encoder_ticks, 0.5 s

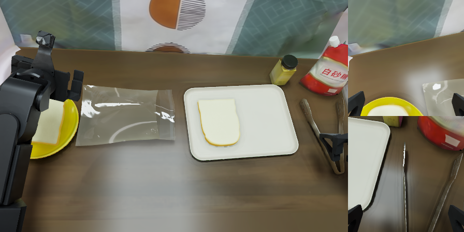R joints 1 26 -21 -102 -35 26 67, 399 -377 97, 67 16 -72, 23 -97 0, 99. L joints 22 -33 -10 94 31 -4 -59, 536 324 161, 76 -9 -64, -21 -97 -11, 99. Camera 138 115 760, 42 -9 -90, -4 -100 8
2063,2342,1806,890,1650,2344,2807,99,2302,1670,1936,3114,2403,2007,1373,99

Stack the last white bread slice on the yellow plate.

2063,2342,1806,890,1650,2344,2807,99,2424,1772,1720,3044,2213,1841,1611,99
